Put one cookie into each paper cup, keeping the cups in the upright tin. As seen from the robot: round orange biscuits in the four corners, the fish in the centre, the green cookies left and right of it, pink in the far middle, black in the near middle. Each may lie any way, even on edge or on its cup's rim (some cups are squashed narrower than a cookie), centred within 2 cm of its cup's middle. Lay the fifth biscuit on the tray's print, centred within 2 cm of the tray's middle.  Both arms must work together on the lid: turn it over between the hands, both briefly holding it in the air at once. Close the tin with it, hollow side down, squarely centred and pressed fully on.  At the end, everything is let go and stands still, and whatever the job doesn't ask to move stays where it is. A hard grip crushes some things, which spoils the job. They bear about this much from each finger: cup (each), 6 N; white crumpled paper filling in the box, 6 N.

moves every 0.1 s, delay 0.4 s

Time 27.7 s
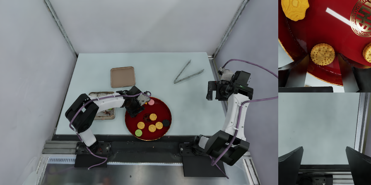C559 R601696356501582557600499499085 L485741350531594516548499412059

L500500499500500500477
L500500499500500500477
L500500499500500500483
L500499500500501499490
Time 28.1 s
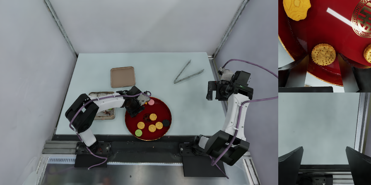C559 R601696356501582557600499499085 L485741350530594516548500412056

L500499500500501499490
L501499500500501499490
L500477500
L499455501
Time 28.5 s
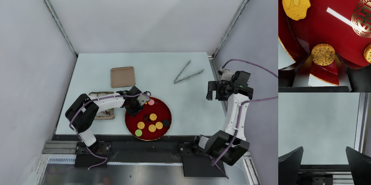C559 R601696356501582557600499499085 L485741350530594516548500412047

L494435503500502500490
L491421507501503498490
L476436507501505499490
L458458505498505501490
L450478503496506503490
L451487505496507503490
L455489507497509501490
